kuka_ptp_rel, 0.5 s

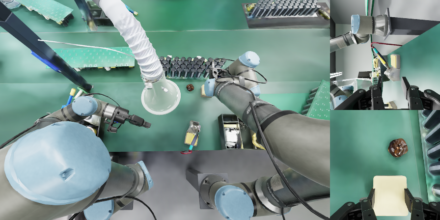R joints -86 -113 -111 -42 106 -82, 569 -273 54, 7 30 -95, 100 -8 5, 57. L joints -59 -101 -127 -109 50 -105, 321 92 130, -30 -90 -31, 10 29 -95, 40. Camera 164 3 807, 34 0 -94, -1 -100 0

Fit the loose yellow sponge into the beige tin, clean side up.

R: PTP_REL {A1 -1.23, A2 -1.49, A3 1.45, A4 -1.78, A5 2.32, A6 -0.81}
R: GRIP(75.9)
L: GRIP(40.3)
